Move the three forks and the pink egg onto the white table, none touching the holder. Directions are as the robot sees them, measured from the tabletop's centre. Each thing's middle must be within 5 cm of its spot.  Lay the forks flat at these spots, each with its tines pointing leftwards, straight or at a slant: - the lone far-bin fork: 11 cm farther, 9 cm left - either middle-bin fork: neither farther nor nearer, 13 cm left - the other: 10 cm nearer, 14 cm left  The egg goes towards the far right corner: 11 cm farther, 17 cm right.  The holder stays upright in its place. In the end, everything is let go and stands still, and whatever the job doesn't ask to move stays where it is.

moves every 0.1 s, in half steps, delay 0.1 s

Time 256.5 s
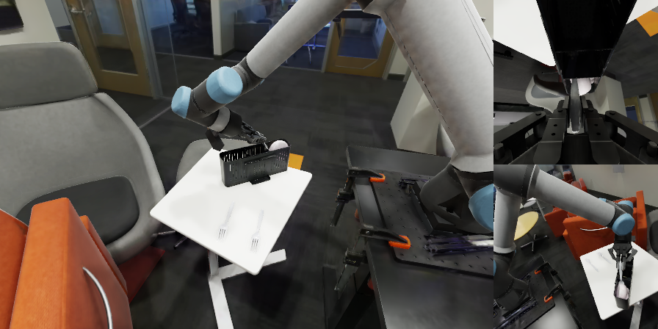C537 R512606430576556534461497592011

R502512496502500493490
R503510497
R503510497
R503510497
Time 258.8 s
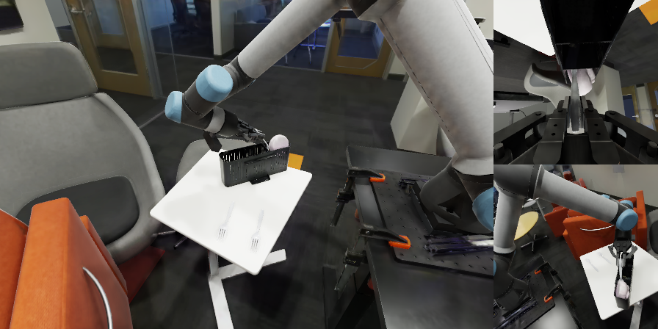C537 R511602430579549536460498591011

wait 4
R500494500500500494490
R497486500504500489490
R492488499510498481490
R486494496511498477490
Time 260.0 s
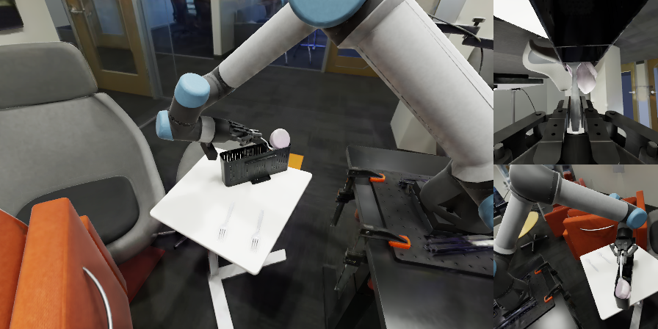C537 R507601428587527541458498591011

R492500497505500490490
hold
hold
hold
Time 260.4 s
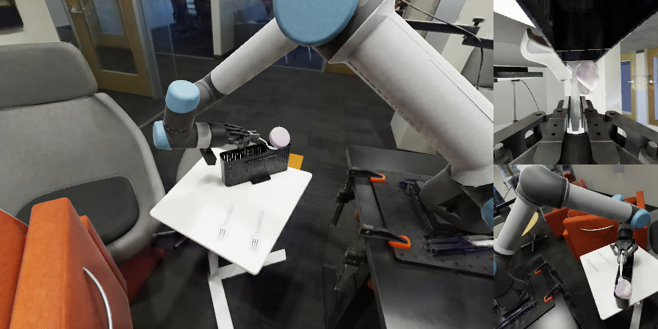C537 R506601428588522541458498591011

hold
R496496498502500496490
R490496495503500492490
R489498494506500489490
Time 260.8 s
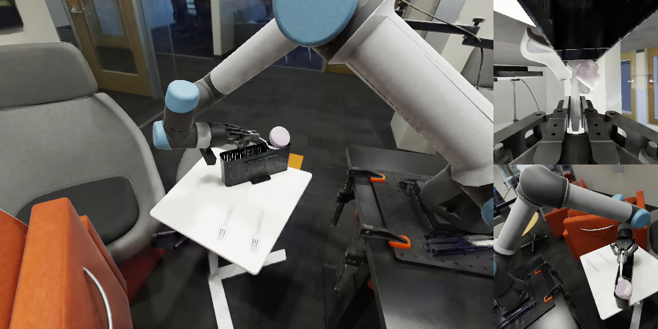C537 R506601428589520541458498591011

R490500495505500490490
R495500497503500495490
hold
hold
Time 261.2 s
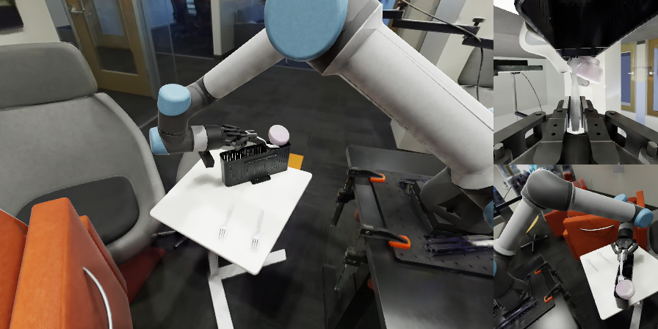C537 R504600427590516542458497591011

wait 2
R503504497
R503504495
R503504492498500501490
R503502492
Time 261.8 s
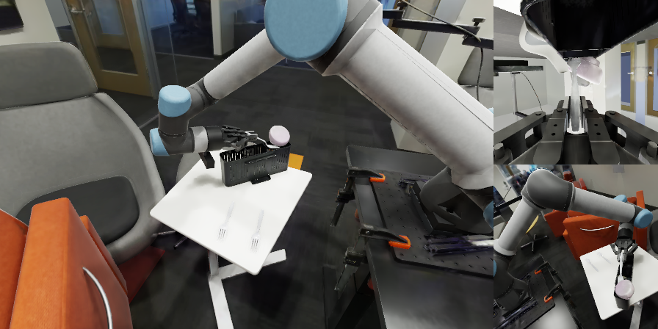C537 R505601426590516542458498591011

R503500495
R503496497
R500496500
R500496500
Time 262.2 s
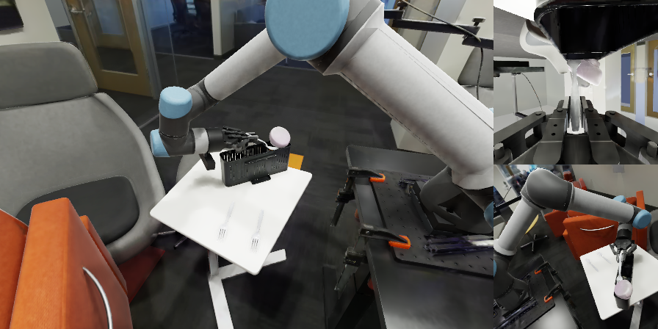C537 R505602426590516542458498591011

R499496498
R500496500
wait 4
R496496498497500505490
R490496498495500510490
R485484495493500517490
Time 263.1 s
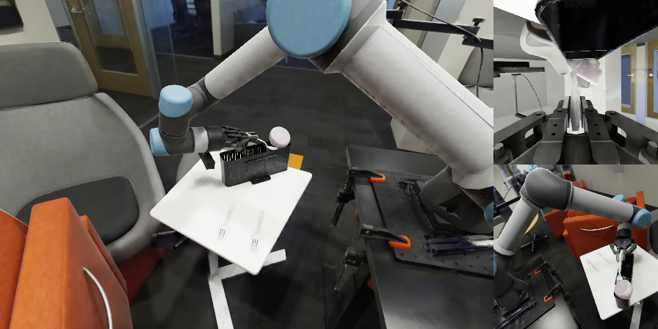C537 R505601426589519541458498591011

R482476495492500521490
R482460492492500518490
R481454493492500515490
R485458495495500507490
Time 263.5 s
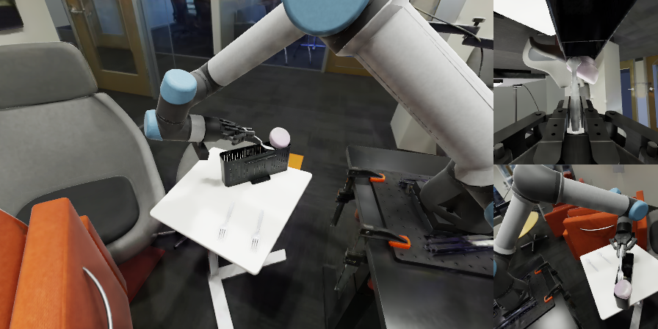C537 R501595425586531540459498591011

R489466496
R495482497
R496492498
hold
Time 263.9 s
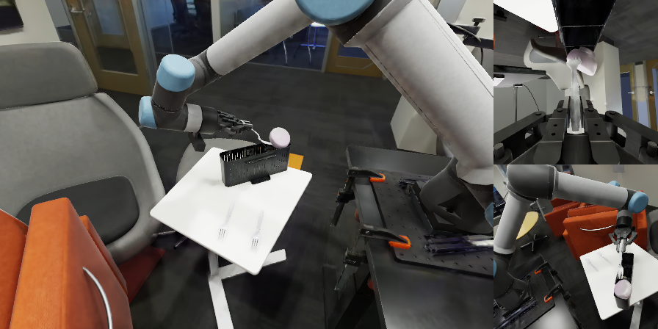C537 R500591424586532540459498591011

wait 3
R492490494
R484480490
R459456478497494508490
R441442469492488518490
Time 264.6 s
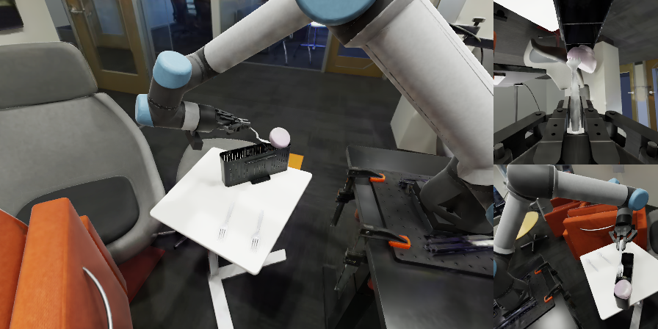C537 R497587423585533540458498591011

R427442463479474540490
R426452464467464556490
R420472461453454568490
R414484456447450567490
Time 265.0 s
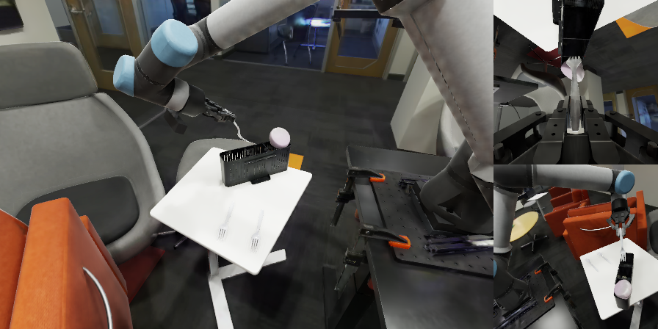C537 R484578416561565546441498581011

R414514453439448564490
R419534457435448560490
R433560463429450552490
R443572468427450548490
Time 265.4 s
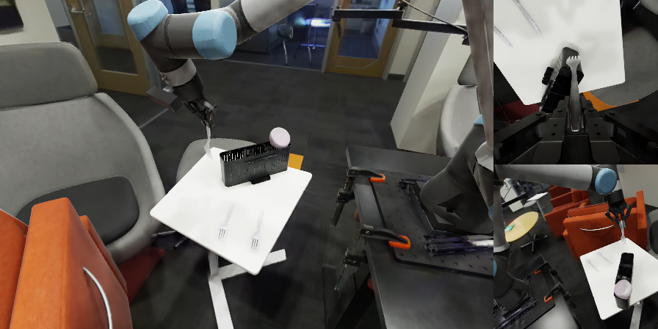C537 R468584408517595525419499558011

R456582475421450540490
R465586478420450536490
R474592483415450527490
R480594483415450521490
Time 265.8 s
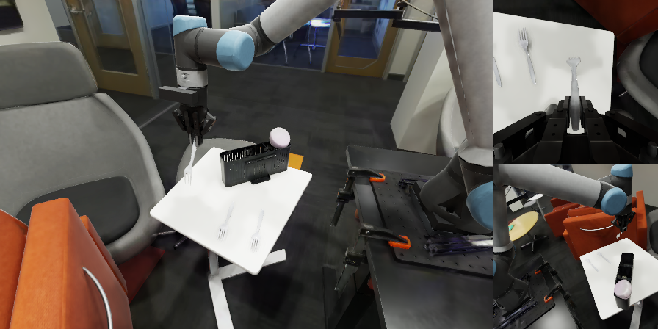C537 R461598403493597476404501529011

R484596488411450511490
R488596489412450506490
R492608494416454499490
R495618494425458497490
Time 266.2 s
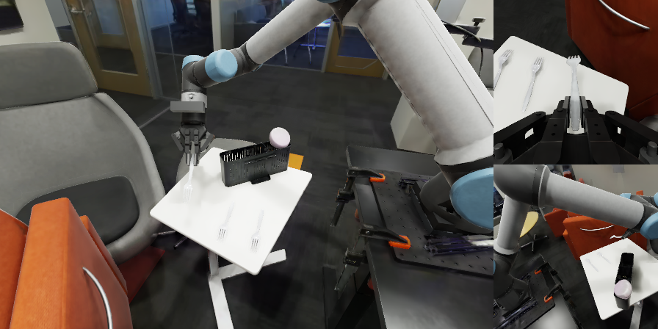C537 R458615400505569428400503496011

R497624497454474496490
R499622498479488497490
R502592499
R500566500
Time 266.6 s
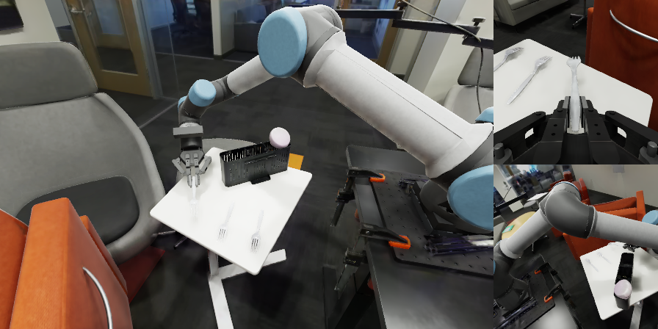C537 R458633399515553417401503484011

R503530500500500500523
R503518500500500500523
R503506500500500500523
R500504500500500500512
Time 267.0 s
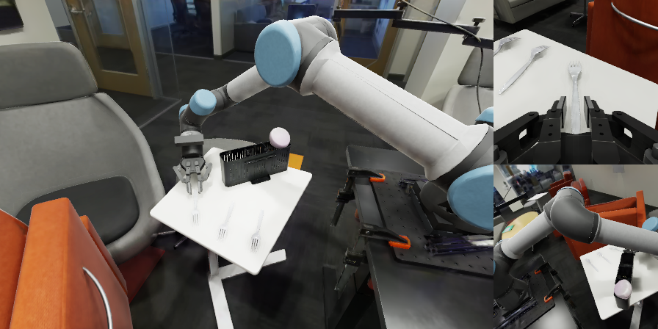C537 R458639399515553417401503484034

R501504502
R503504500
hold
hold
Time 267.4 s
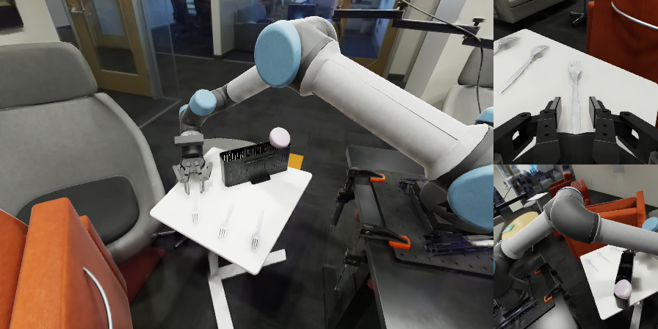C537 R458639399515553417401503484034

hold
R501486502
R503472503
R507438505500500500540
R511414506503500500540
R521380511513498502540
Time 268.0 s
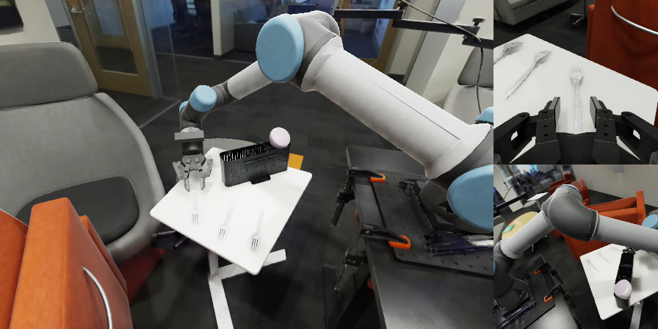C537 R459631400515553417401503484049

R527364516525494504536
R538352522539490508524
R545354527546488510511
R559360531550488512500
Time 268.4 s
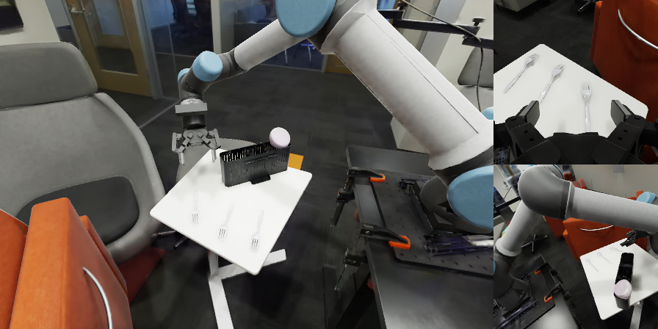C537 R465607403517569430402503480085

R569364533550488512500
R584378538552488513500
R593388546551488516500
R610412555551488516500
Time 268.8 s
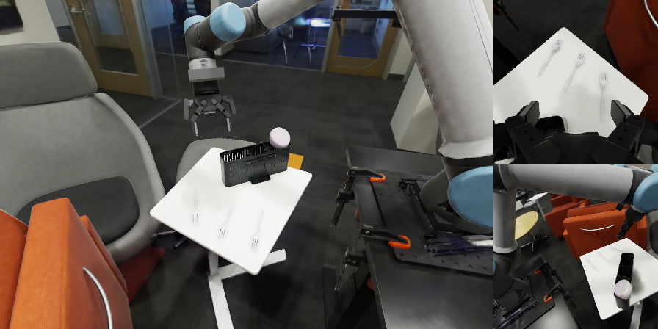C537 R479586410515589456404503473085

R619428560550488517500
R629460565550488517500
R633480567550488520500
R630514569550488520500
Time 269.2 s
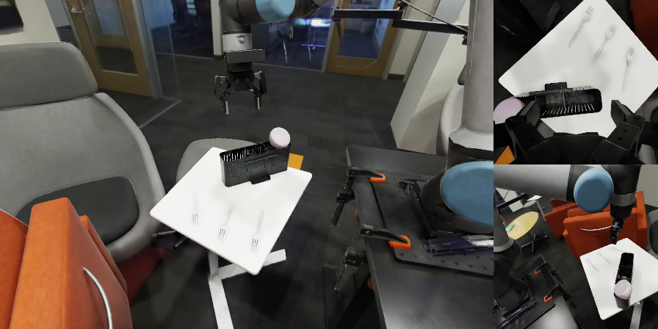C537 R502577421506599487406502466085

R627534569548488522500
R613564568544488520500
R604580563540488518500
R575590552526492512500
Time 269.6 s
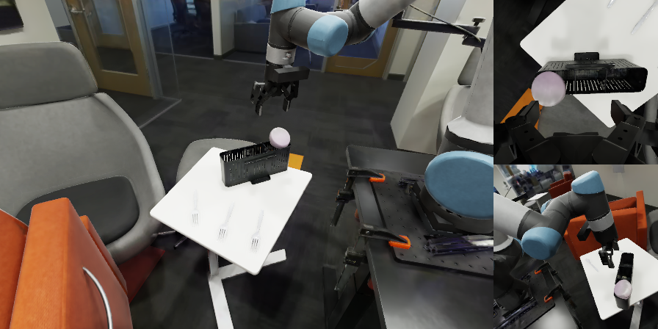C537 R523587434493599515409500459085

R557588541515496508500
R529566527
R519546515
R505520506
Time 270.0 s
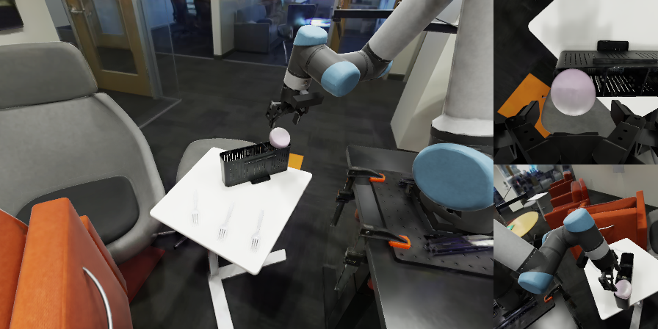C537 R530600440490597522409500457085

R504510502
hold
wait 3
R498508501
R495518504
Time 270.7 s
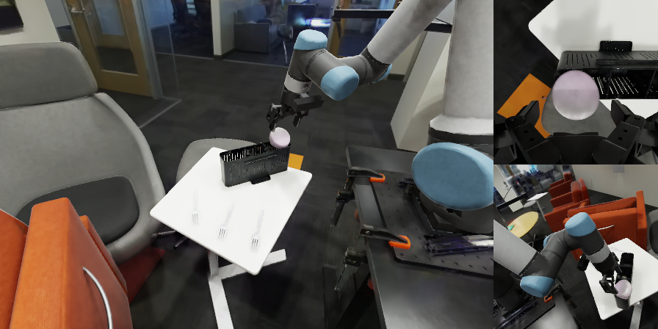C537 R531601440490597522409500458085

R494540511
R492554515
R491554514
R492542509
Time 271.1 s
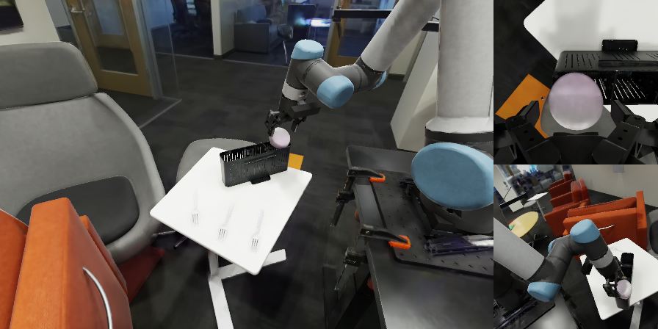C537 R530609442490597522409500458085

R494528508
R495522507
R495510504500500500460
R498502501500500500460
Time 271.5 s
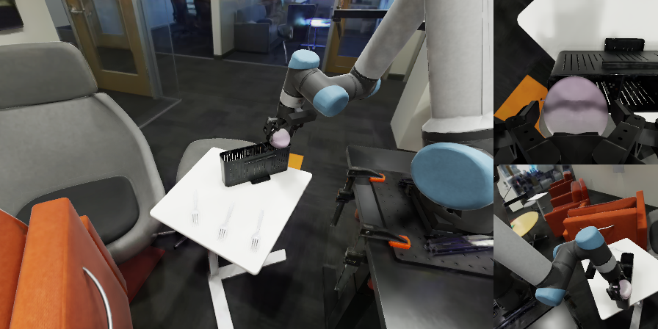C537 R529614443490597522409500458082

R498498501500500500460
R498498501500500500460
R498498501500500500460
R498498501500500500460
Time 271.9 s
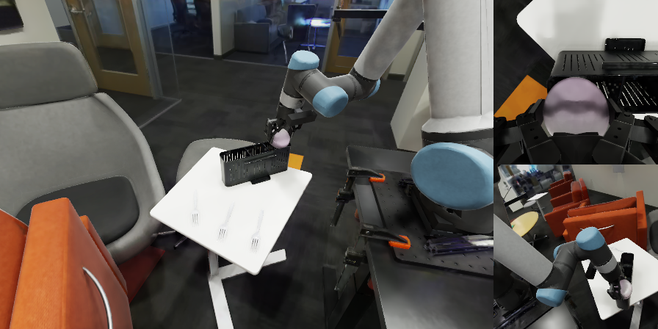C537 R529614443490597521409500458070

R498488501
R498476501
R500452500
R500436500
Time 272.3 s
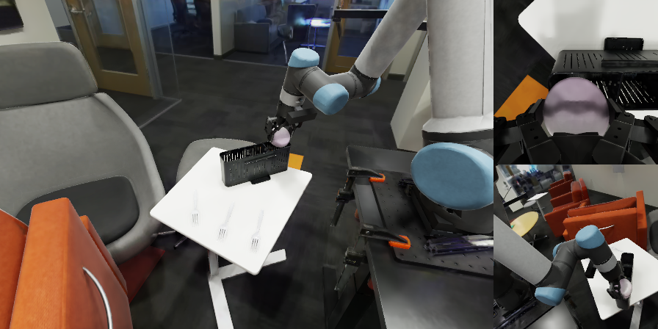C537 R529611443490597521409500458070

R498440501
R498456501
R498478501
R500490500
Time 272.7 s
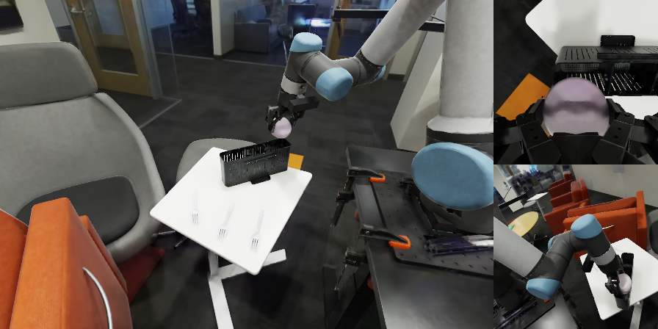C537 R529602443490597521409500458070

R498498501
hold
R484498503
R470500505497500500490
R429506510486500493490
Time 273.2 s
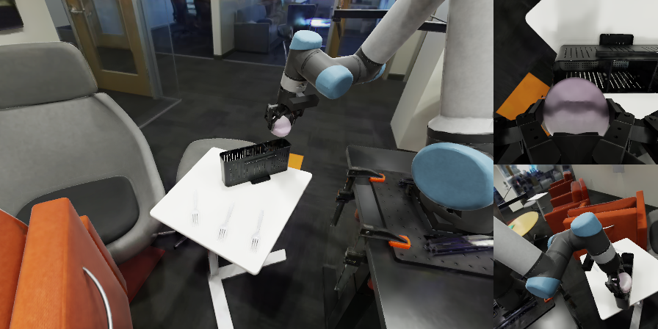C537 R527602444490597521409500458070

R401512512477500489490
R366526517463500482490
R356538518457500479490
R346556518450500477490
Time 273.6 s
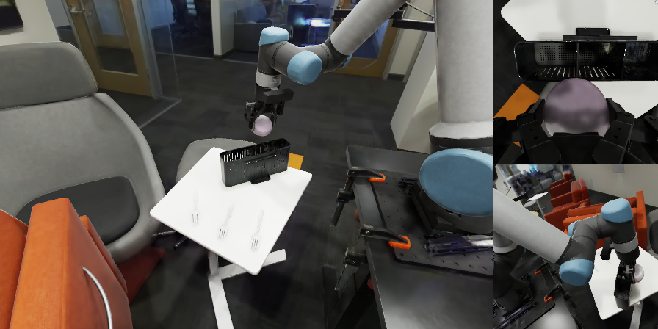C537 R506606447499600501409500458070

R352566516450498477490
R364588515452500478490
R374602515457500479490
R407610510473500487490
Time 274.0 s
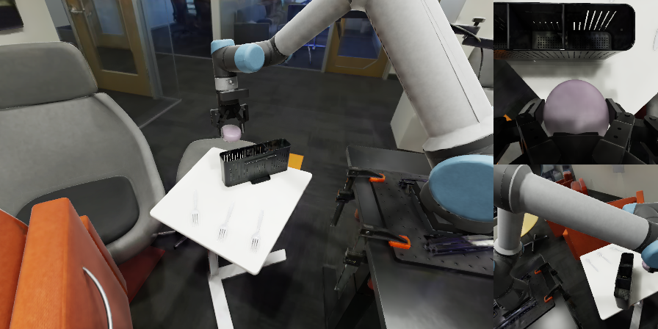C537 R481620450513595472409500458070

R434606507486498493490
R470580499
R482558500
R496536495
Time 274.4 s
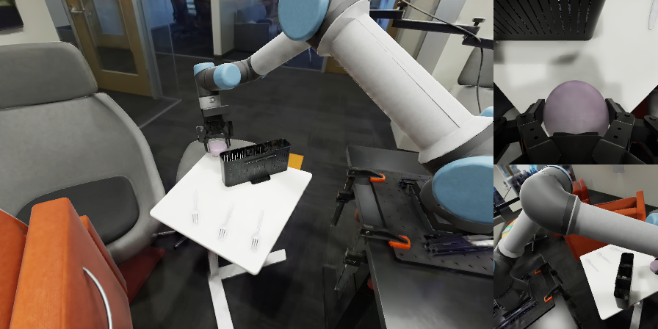C537 R472634451516593466410500457070

R496530498
R499516496500500500515
R499510496500500500515
R499506496500500500515
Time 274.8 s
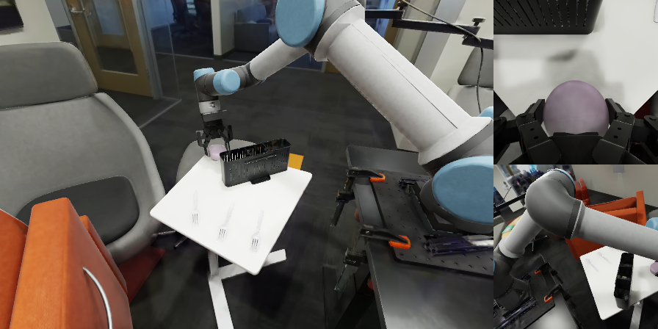C537 R472638451516593466410500457076

R497502497500500500509
R497502497
R499502496
hold
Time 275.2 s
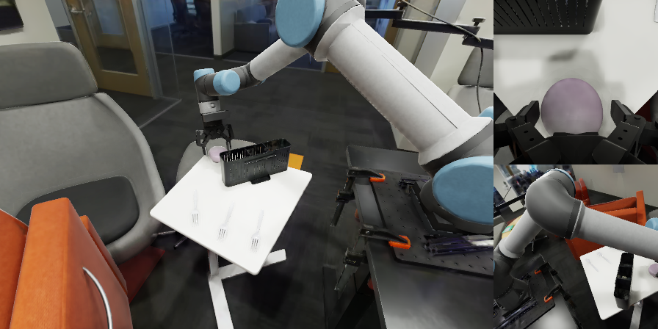C537 R472638451516593466410500457085

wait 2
R498492501
R498480504
R497450508
R493424514
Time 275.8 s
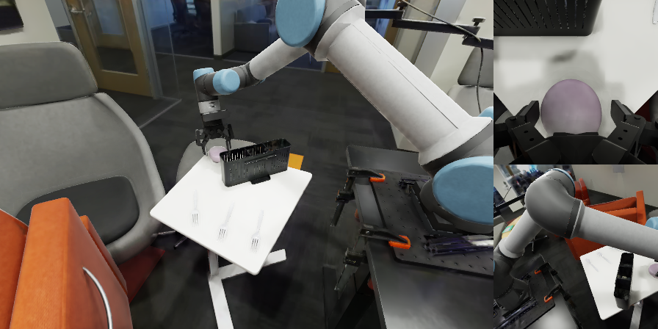C537 R472636451516593466410500457085

R492392521
R491374524
R493376522
R495390518
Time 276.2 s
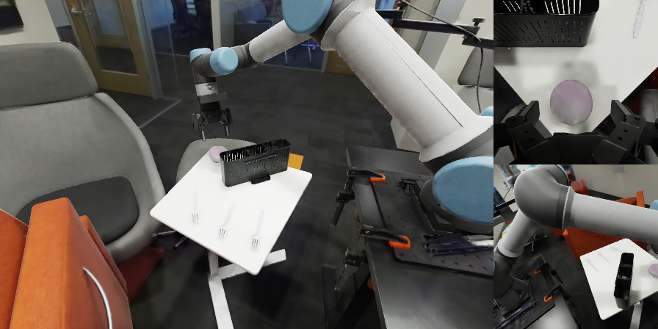C537 R470616453516593466410500457085

R498424513
R501444510
R504470507
R504480507
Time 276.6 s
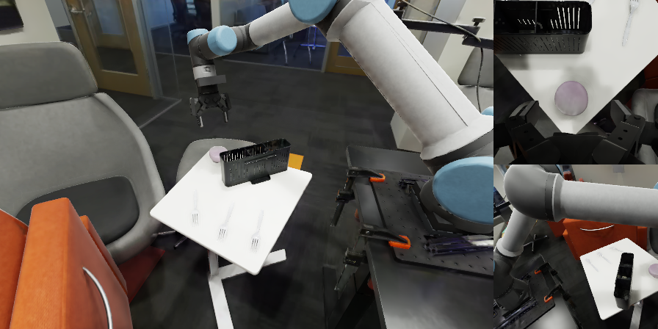C537 R469607454516593466410500457085

R502490506
R501490507
R501490507
R502492506
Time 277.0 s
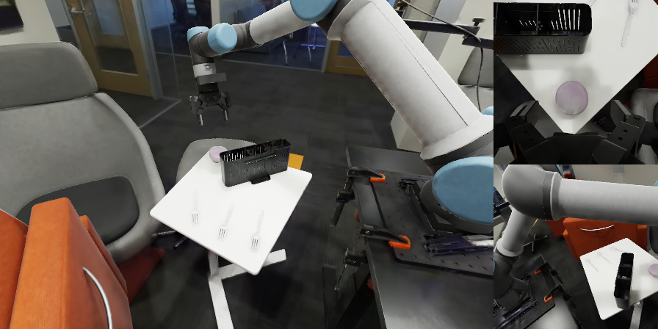C537 R470606455516593466410500457085

R503496503
hold
hold
hold
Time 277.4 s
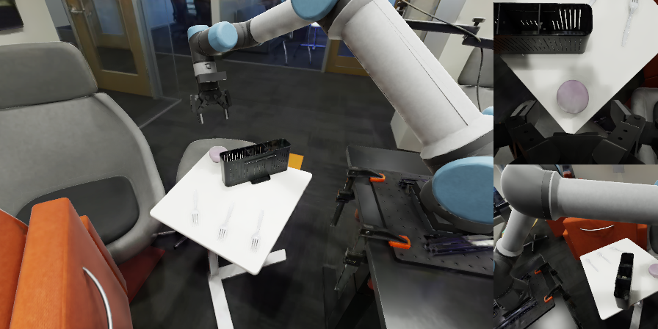C537 R470605455516593466410500457085

hold
hold
hold
hold
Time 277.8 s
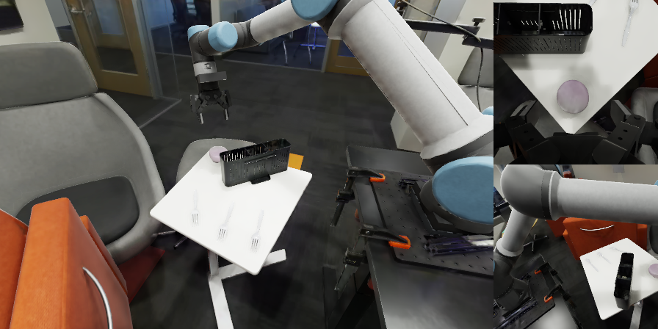C537 R470605455516593466410500457085

hold
hold
hold
hold
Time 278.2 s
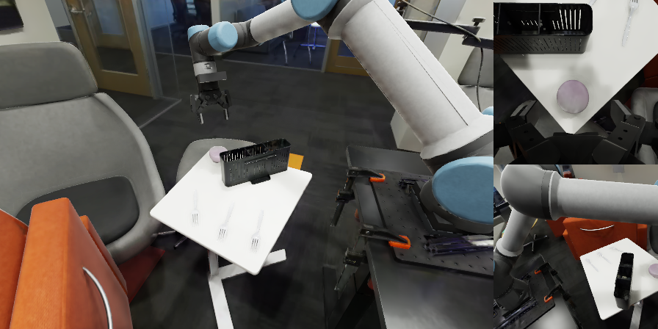C537 R470605455516593466410500457085

hold
hold
hold
hold
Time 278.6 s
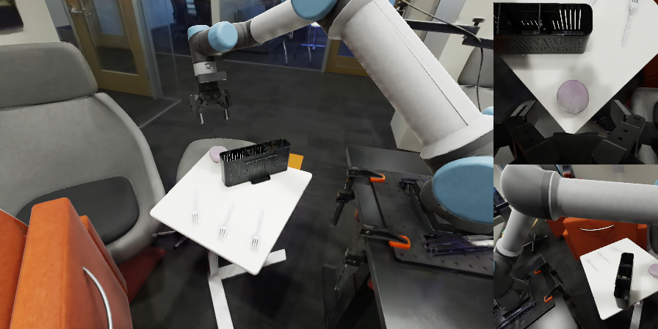C537 R470605455516593466410500457085

done
